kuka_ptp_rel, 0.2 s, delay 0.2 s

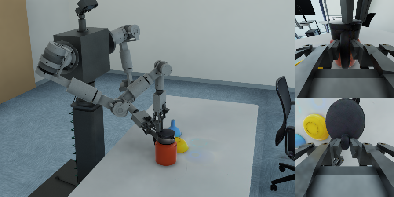R joints 154 -102 -99 -65 12 125 45, 419 -75 191, 1 -1 -100, -10 -100 1, 22. L joints 75 97 -21 -76 65 53 -91, 405 -44 133, 81 -52 -28, -54 -84 1, 24. Camera 928 -1684 976, -32 88 -34, 94 34 0

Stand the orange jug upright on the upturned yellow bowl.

R: PTP_REL {A1 0.33, A2 -1.72, A3 2.66, A4 1.68, A5 -3.50, A6 -1.16, A7 9.93}
R: GRIP(0.0)
L: GRIP(0.0)
